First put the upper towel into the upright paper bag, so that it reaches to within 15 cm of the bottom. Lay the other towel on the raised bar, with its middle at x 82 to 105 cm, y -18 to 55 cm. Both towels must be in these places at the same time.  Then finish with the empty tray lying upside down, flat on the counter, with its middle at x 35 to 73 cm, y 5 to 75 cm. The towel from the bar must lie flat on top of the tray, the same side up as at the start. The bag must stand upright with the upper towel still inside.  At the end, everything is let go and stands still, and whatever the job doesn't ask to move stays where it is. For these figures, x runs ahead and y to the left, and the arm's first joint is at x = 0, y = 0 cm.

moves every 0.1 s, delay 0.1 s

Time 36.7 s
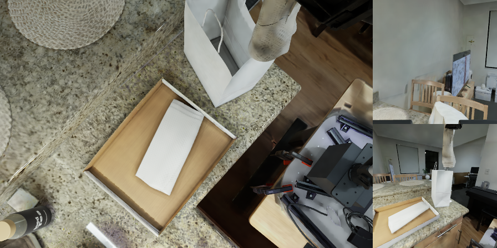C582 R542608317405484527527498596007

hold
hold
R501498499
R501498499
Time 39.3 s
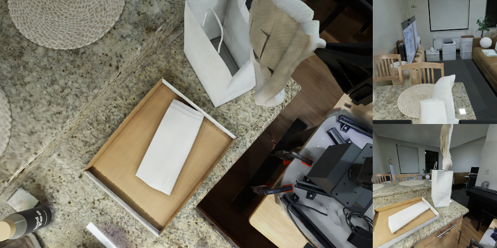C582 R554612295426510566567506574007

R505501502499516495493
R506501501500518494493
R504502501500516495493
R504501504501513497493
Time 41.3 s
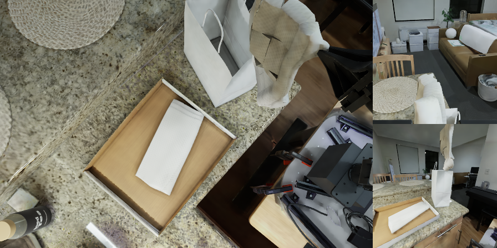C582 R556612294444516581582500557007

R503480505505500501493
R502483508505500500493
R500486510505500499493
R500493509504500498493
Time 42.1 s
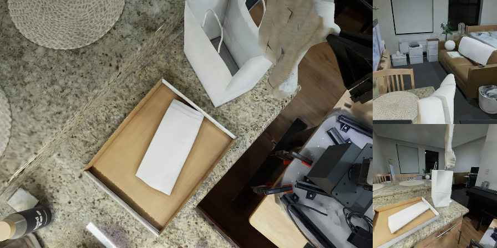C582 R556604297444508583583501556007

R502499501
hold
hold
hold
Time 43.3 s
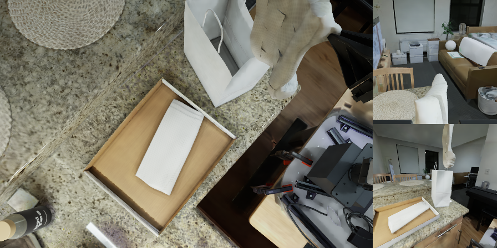C582 R556604297443508582582499557007

hold
hold
hold
hold
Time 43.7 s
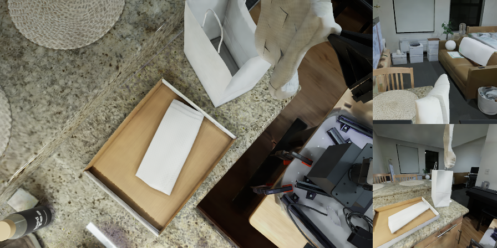C582 R556604297443508582582499557007

hold
hold
hold
hold
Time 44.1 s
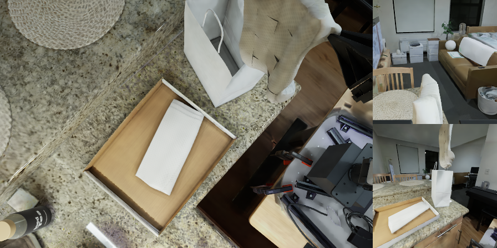C582 R556604297443508582582499557007

hold
hold
hold
hold
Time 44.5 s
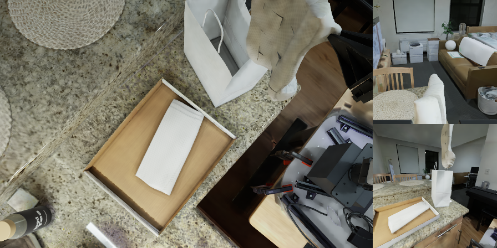C582 R556604297443508582582499557007

hold
hold
hold
hold
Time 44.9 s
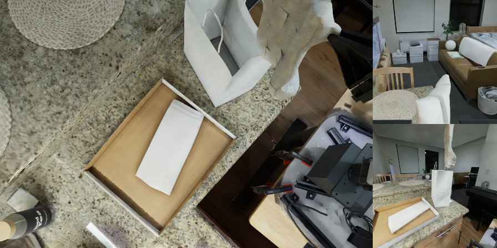C582 R556604297443508582582499557007

hold
hold
hold
hold
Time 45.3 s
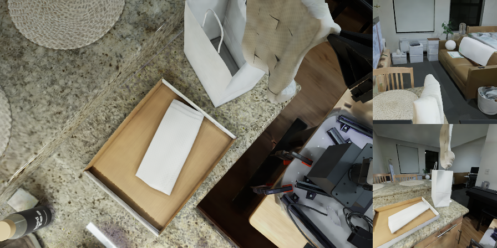C582 R556604297443509582582499557007

hold
hold
hold
hold
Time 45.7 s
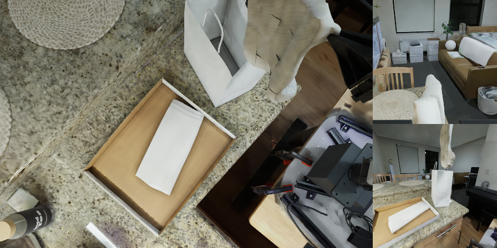C582 R556604297443509582582499557007

hold
hold
hold
hold
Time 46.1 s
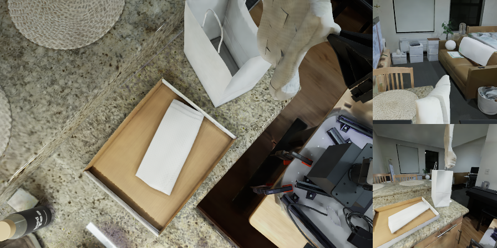C582 R556604297443509582582499557007

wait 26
R495503510
R489506520500501500493
R483509527500501500493
R476515527500500498493
R474519527499499497493
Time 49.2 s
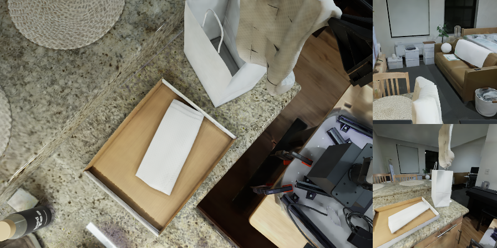C582 R555603305447506585585501553007

R474520527499499497493
R476519527
R477519527
R477520527500498497493
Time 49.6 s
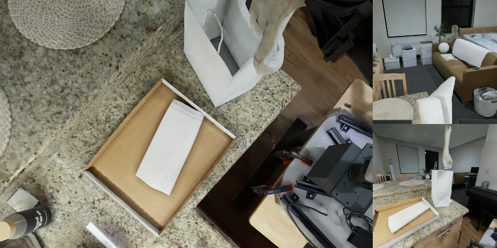C582 R549607314448506585586502552007

R477520527500498497493
R477524524500498496493
R479526522500498496493
R484522514499498496493
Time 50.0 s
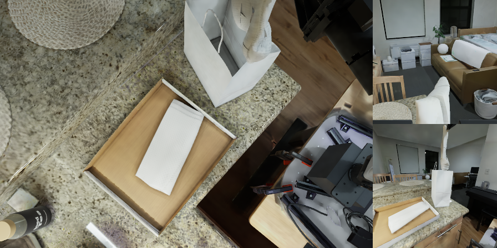C582 R545611321449505586586502551007

R489523510499498496493
R491521508500498497493
R494522506500498497493
R500511501
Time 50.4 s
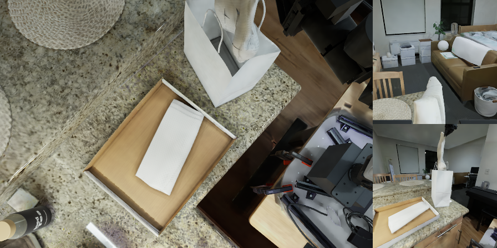C582 R539621327449509586586500551007

R505500497
R508494495503499502493
R509495495503499502493
R507500497
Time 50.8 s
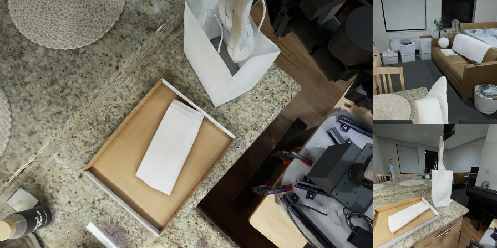C582 R538623327449509585586500552007

R505504498
R504506499
R504503497
R506498496
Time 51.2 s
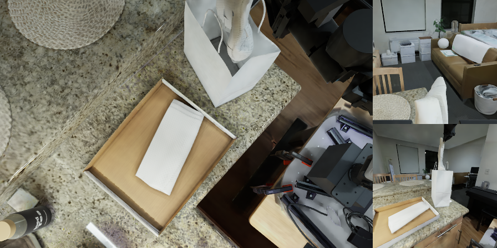C582 R538626328449509585586500551007

R507493495
R507492495
R506493495
R506493496
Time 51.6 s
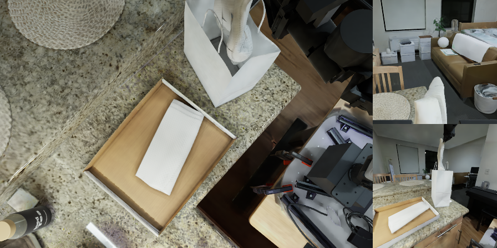C582 R538626328449509585586500552007

R505495497
R503497498
hold
R499502500
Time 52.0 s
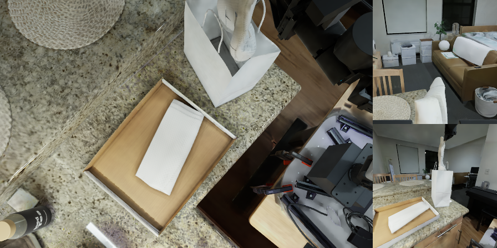C582 R540624327448507585585500552007

R499503501
R499502501
hold
hold
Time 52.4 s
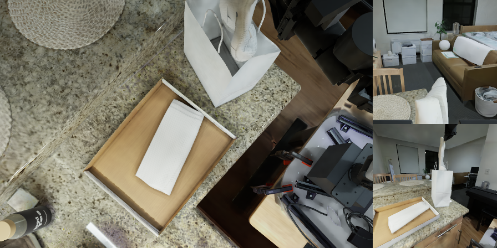C582 R540624327448507585585499552007

hold
hold
hold
hold
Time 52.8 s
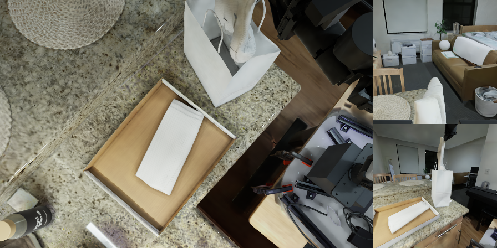C582 R540624327448507585585499552007

hold
hold
hold
hold
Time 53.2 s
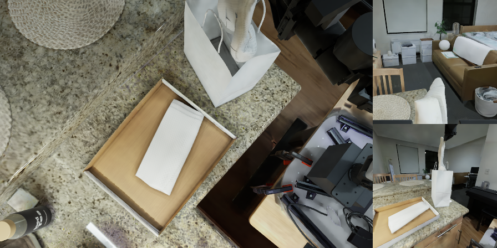C582 R540624327448507585585499552007

hold
hold
hold
hold
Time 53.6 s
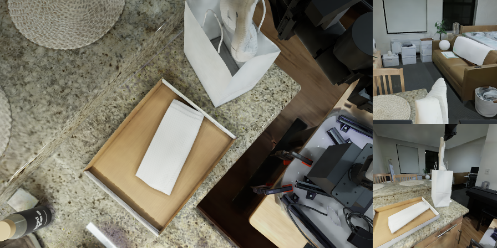C582 R540624327448507585585499552007

hold
hold
hold
hold
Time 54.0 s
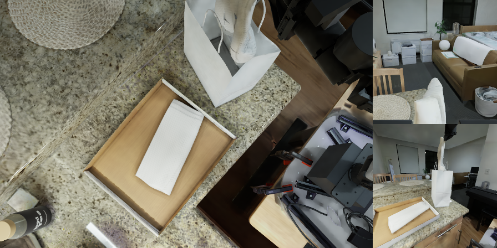C582 R540624327448507585585499552007

hold
hold
hold
hold
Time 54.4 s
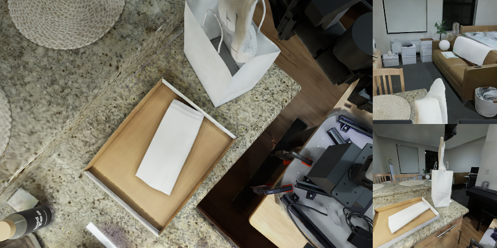C582 R540624327448507585585499552007

hold
hold
hold
hold
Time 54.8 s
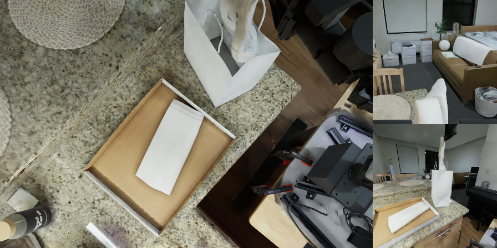C582 R540624327448507585585499552007

hold
hold
hold
hold
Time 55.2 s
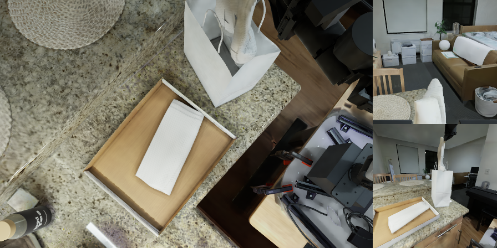C582 R540624327448507585585499552007

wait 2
R498508501
R496516502
R496528501
R499532499498500497493
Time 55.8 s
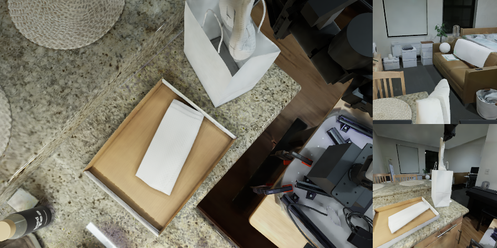C582 R538627328448506585585500552007

R504528496
R507522493
R510523490
R510527490
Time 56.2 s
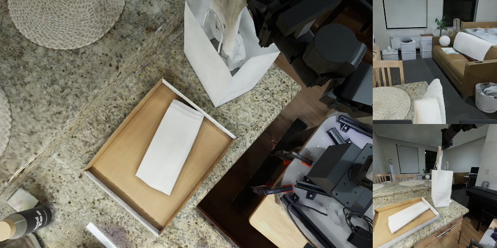C582 R536640330448508585585498552007

R509532490
R508536490
R508536490
R508535490
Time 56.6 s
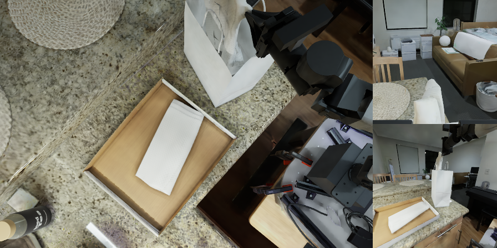C582 R537655329448508585585499552007

R508533490499500500493
R508532490
R507518491
R506516491499500500493
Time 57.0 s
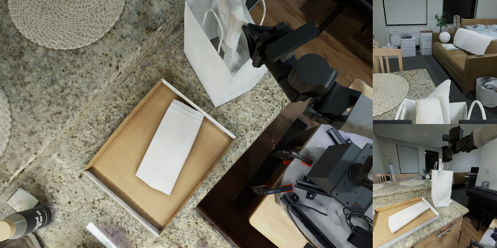C582 R538666328448510585585498552007

R505513491
R505516491
R505512491
R504509491499500500493
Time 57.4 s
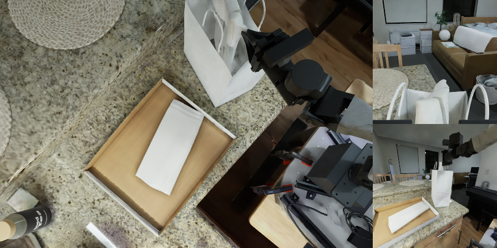C582 R539673328448510585585498552007

R504508491
R503509491
R503509491
R503508492
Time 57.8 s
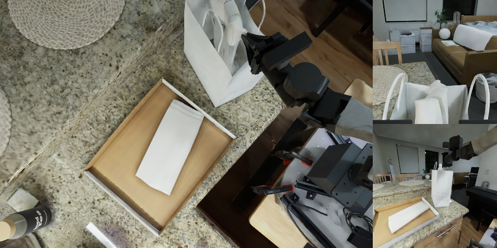C582 R539676327448510585585498552007

R503509492
R503510492
R502509492
R502506493
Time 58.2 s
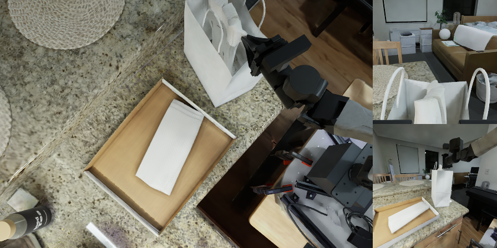C582 R539678327448510585585498552007

R501504493
R501504493
R501504493
R501504493
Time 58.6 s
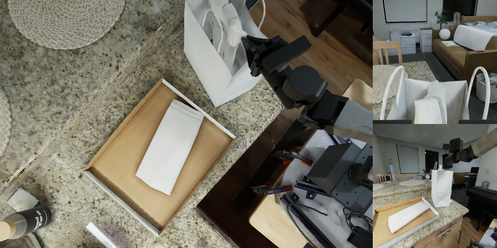C582 R539678327448510585585499553007

R502502495
R503499497
R503497498
R502495499
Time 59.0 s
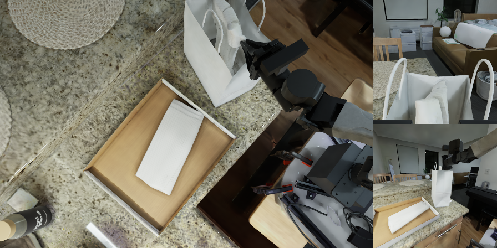C582 R539680326448511585585498553007

R501494499
R501496500
R500498500
hold
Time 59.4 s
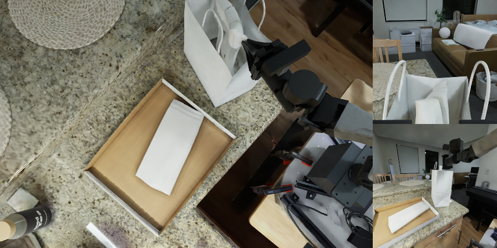C582 R540679325448510585585499552007

hold
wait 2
R500500500499500500514
R500500500499500500505
hold
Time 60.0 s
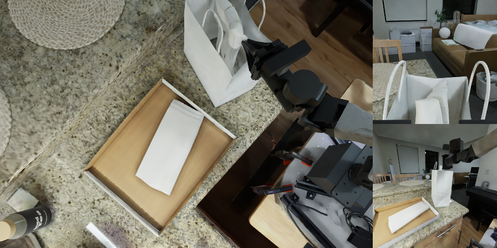C582 R540679325448510585585499552019

R500499500499500500494
R500499500500500499505
hold
R499498501
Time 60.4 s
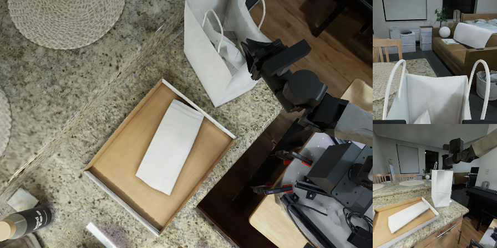C582 R540679325448511585585499552012

R499498501
R499498501500500500513
R499497501500500500513
R499496501500500501506
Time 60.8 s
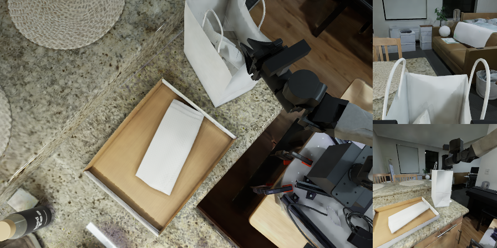C582 R540680325448512585585499552023

R498495501
R499496501
R499498501
hold
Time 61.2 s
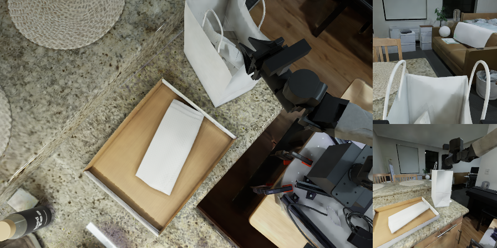C582 R540679325448511585585499552024

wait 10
R506497489
R513493478
R518491466501499499500
R523497460501499497500
R518510459501497491500
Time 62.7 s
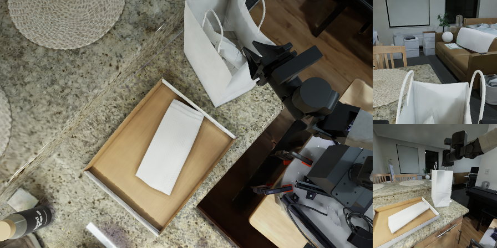C582 R542670317445506583584502555024

R512520460501495485500
R503525460504491480500
R498526459507488478500
R496526458508487477500
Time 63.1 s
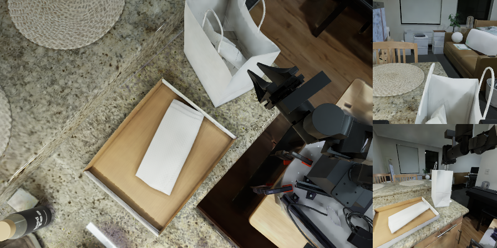C582 R542670303437509577577492563024

R496527458509486475500
R496526459509486475500
R495525461510485476500
R494526464511485477500
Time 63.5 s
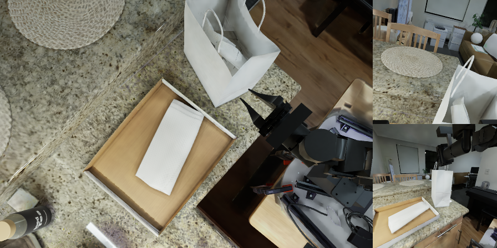C582 R538675288428518567561472574024

R492525466511484478500
R490532469511483478500
R487537472511483478500
R484547475510482476500
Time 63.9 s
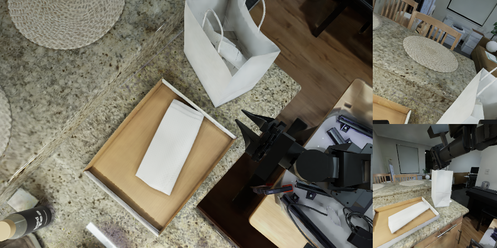C582 R535678279422523558546458578024

R484554476510481475500
R490544483508485481500
R490543484508485482500
R490548484508484481500
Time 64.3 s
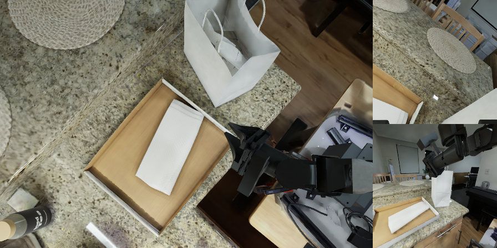C582 R529688272419533548525444579024

R492547486506486482500
R491550484507485481500
R490551482508484481500
R492545484507486483500
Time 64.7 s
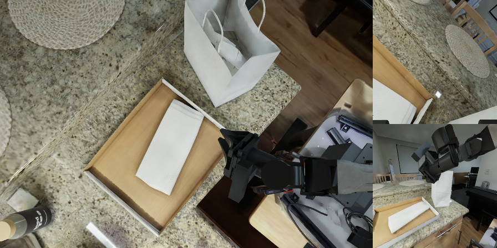C582 R525699269419542540506437578024

R491546484507485483495
R490544483507484483495
R491538485506486485500
R489538483506484485500
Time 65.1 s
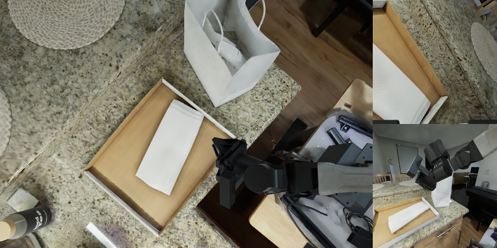C582 R523710265421551534489434574017

R487538483507483484500
R489534485506485486500
R491540484507484484500
R490543483507483483500
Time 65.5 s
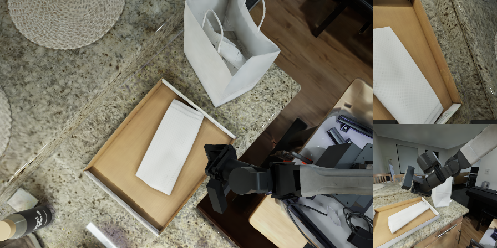C582 R518720261424560526470433568018

R491536485506486486500
R492540484506485485500
R491542483507483483500
R492536485506486486500
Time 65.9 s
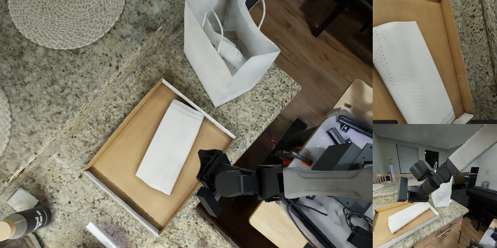C582 R514729258430568521454434559018

R493538485506485485500
R494536485506485486500
R492536486506486487500
R498530489504489489500
